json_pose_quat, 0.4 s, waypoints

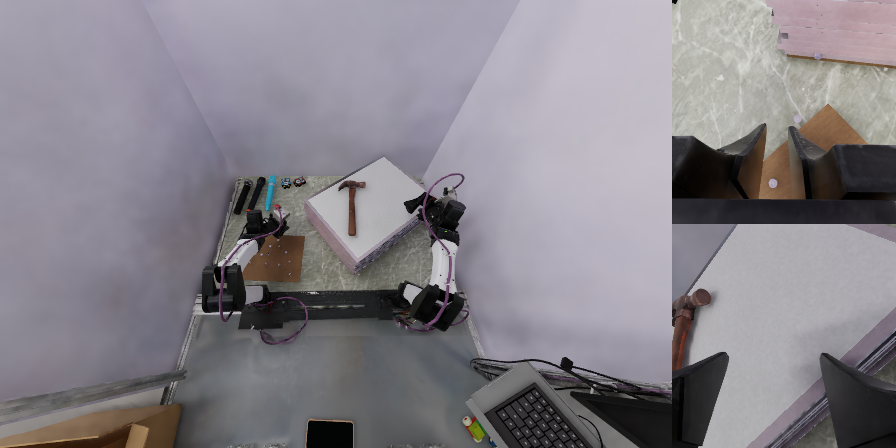R 342 -351 252, 93 15 -33, -4 -85 -52, 87. L 335 225 104, 65 -58 -49, -70 -70 -10, 21. Camera -170 18 977, 51 -3 -86, -2 -100 3
{"right": {"position": [0.342, -0.351, 0.252], "rotation": [0.212, -0.796, 0.169, -0.541], "gripper": 0.087}, "left": {"position": [0.335, 0.225, 0.104], "rotation": [0.151, 0.786, -0.355, 0.483], "gripper": 0.021}}

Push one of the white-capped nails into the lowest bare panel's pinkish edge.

{"right": {"rotation": [0.212, -0.796, 0.168, -0.541]}, "left": {"position": [0.271, 0.322, 0.074], "rotation": [0.113, 0.858, -0.315, 0.389]}}
